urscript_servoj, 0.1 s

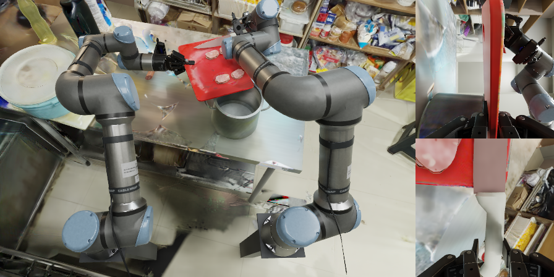R joints -75 -128 -73 -33 86 -98, 874 -249 198, 57 9 -81, 75 34 57, 37. L joints -84 -146 -53 -168 11 97, 698 4 182, -8 -100 3, 0 3 100, 9. Camera -116 -42 1022, 46 -2 -89, -2 -100 1
servoj([-1.3068, -2.2419, -1.2737, -0.5832, 1.5043, -1.7123]) # right
rq_move(149) # right
servoj([-1.4682, -2.5516, -0.9323, -2.9284, 0.1899, 1.6895]) # left
rq_move(228) # left

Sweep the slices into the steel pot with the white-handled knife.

servoj([-1.2765, -2.2191, -1.3510, -0.4531, 1.4080, -1.7253]) # right
rq_move(255) # right
rq_move(255) # left
